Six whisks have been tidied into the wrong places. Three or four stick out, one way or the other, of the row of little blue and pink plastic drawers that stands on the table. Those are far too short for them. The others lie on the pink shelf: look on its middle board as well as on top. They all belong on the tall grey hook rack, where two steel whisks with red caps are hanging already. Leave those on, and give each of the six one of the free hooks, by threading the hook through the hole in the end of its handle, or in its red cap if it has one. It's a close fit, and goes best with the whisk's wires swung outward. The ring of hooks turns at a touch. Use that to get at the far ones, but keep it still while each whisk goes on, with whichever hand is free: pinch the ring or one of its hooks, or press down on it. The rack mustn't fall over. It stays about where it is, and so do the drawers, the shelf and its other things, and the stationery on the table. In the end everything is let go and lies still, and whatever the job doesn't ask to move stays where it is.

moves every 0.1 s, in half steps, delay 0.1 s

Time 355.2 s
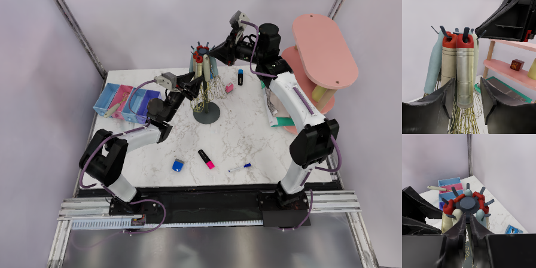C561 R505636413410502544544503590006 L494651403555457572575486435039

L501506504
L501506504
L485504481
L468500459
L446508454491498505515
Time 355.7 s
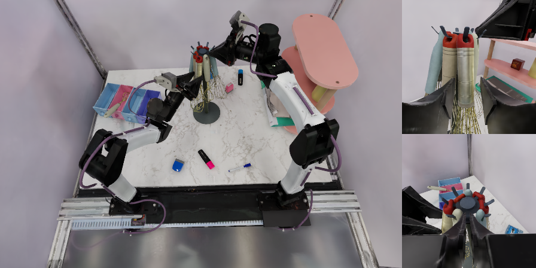C561 R505636413410502544544503590006 L493652402556458572575487435039

L429502455488496505515
L419508484482494507511
L421536508475492510500
L431560523466494512500
L435574528459496513500
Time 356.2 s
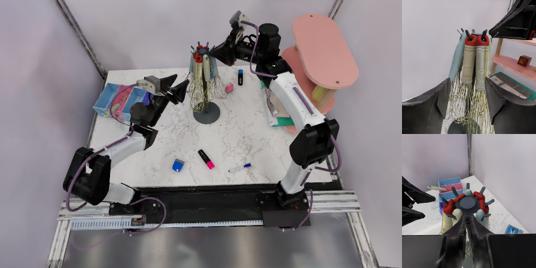C561 R505636413410502544544503590006 L478651399552463577580488440053

L437572524459496513500
L433564522461496512500
L456542510471500506500
L456536510473500504500
L453528513475498505500
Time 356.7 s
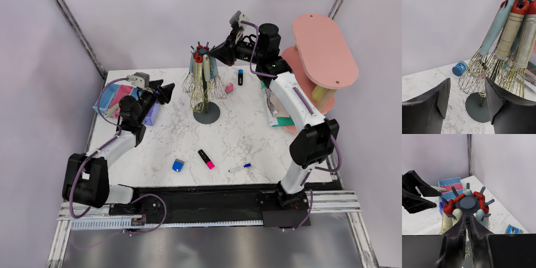C561 R505636413410503544544503590006 L464664405549484586584484449053

L434524518474496506500
L452510514480496504500
L452514511480498504500
L452522511477498506500
L436530514472496507500
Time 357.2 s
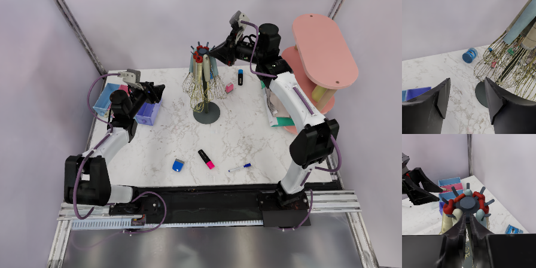C561 R505636413410503544544503590006 L452669409546498589587480455053

L449522514479496507500
L452532511477498506500
L451542510474500506500
L432544515469498507500
L446530511475498505500
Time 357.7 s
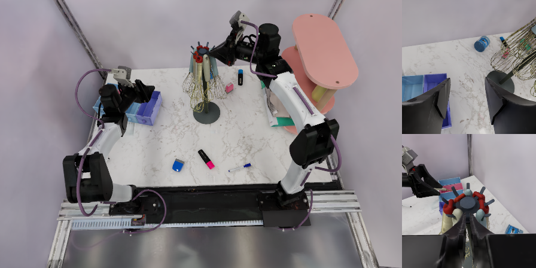C561 R505636413410503544544503590006 L441674411542511590590479461053

L453532505475500505500
L452536501474500503500
L433540504471498503500
L446532503478498502500
L449534498476500502500
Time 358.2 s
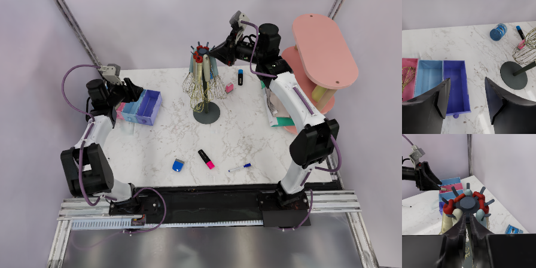C561 R505636413410503544544503590006 L426681414536526590592476470053

L451534497476500502500
L435534499473500502500
L448528499480498501500
L451532494477500501500
L451534491476500499500
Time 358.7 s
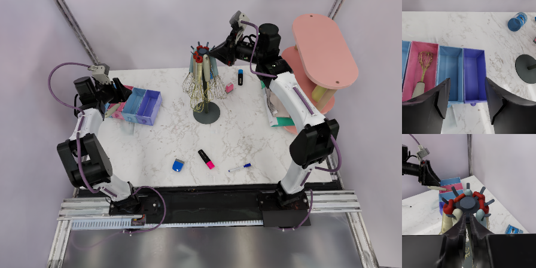C561 R505636413410503544544503590006 L413687415531539587594474477053

L435534494473500499500
L447526492480500498500
L452534485477500498500
L456538484476502496500
L444534489476500496500
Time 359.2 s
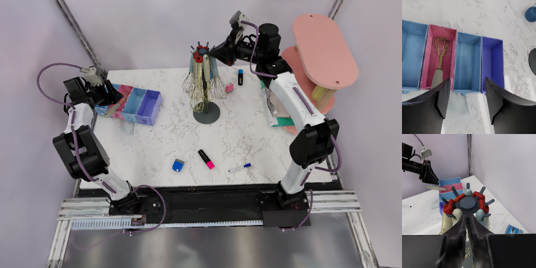C561 R505636413410503544544503590006 L400693415528549582595472484053

L453530490480500498500
L464532485481500495500
L479526487483502496500
L478520489485502497500
L478520489486502496500
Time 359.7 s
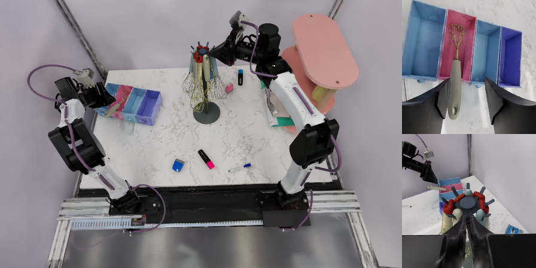C561 R505636413410503544544503590006 L390700414526558577595471489053

L484516490489502496500
L488514492489502496500
L492510494492502496500
L492508494492502496500
L492508494492500496500
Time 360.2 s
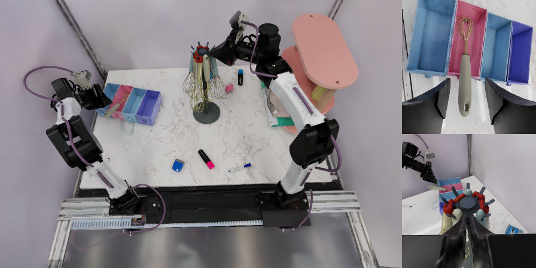C561 R505636413410503544544503590006 L385703413526562574595470491053

L491508495492500496500
L495506497495500497500
L499502496495500497500
L502500496
L505498496
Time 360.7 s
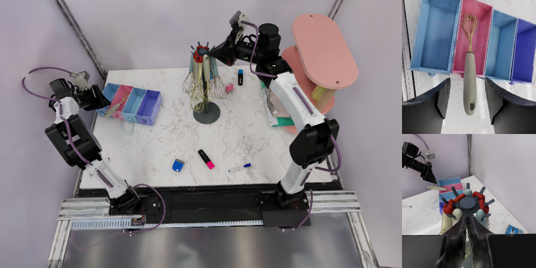C561 R505636413410503544544503590006 L384705413526563573595470493053

L503498497
L503498497
hold
hold
hold
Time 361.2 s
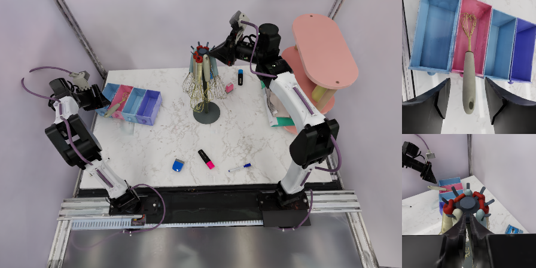C561 R505636413410503544544503590006 L384704413526564572595469493053

hold
hold
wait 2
L507512502499502498500
L513526503496502495500
L517538499493502495500
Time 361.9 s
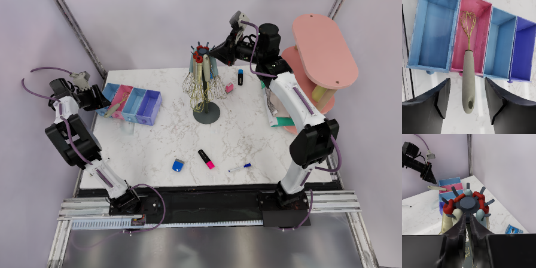C561 R505636413410503544544503590006 L384705412527565571595468493053

L520542496492502494500
L521540493492502494500
L519532495493502495500
L521534493493502495500
L522534492493502495500
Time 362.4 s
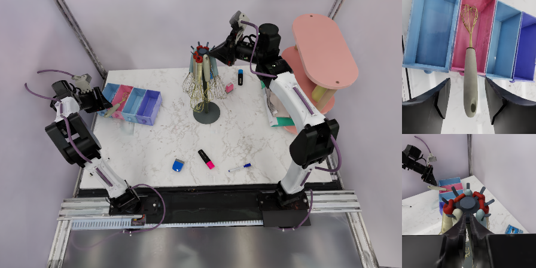C561 R505636413410503544544503590006 L384709412528566569594466494053

L524536491493502495500
L523536494492502494500
L523538494492502494500
L522534495493502495500
L519526495496502495500
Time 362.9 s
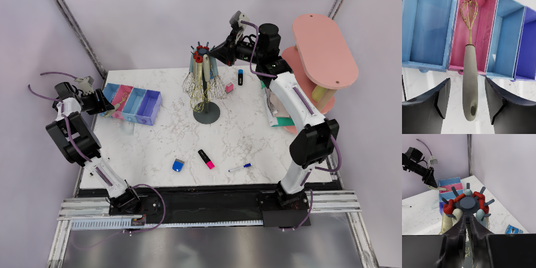C561 R505636413410503544544503590006 L386712411530568567593464495053

L519520495
L517518496
L516518497
L516516497
L514512499
